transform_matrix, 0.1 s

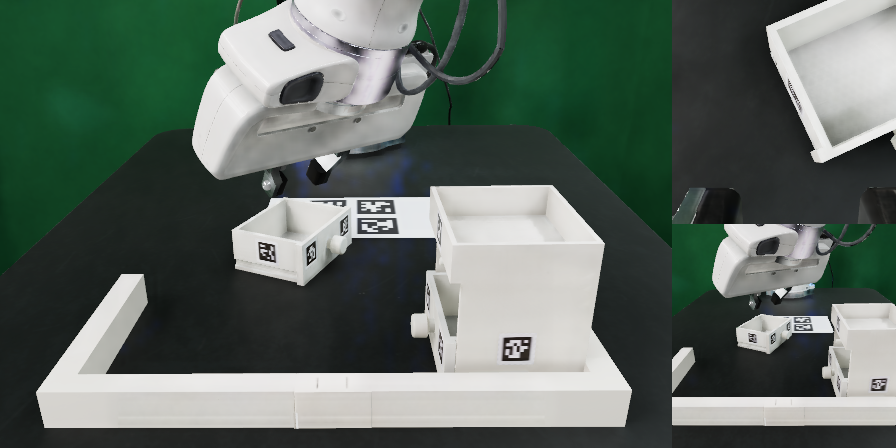R 493 -60 120, -37 -31 -88, -62 78 -2, 30. Camera 1018 -33 296, -92 1 -39, 2 100 -2
matrix: -0.690 -0.624 -0.366 0.493 -0.542 0.781 -0.310 -0.060 0.480 -0.016 -0.877 0.120; gripper: 0.030

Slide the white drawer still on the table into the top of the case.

matrix: -0.574 -0.764 -0.295 0.473 -0.682 0.645 -0.344 -0.058 0.453 0.003 -0.891 0.121
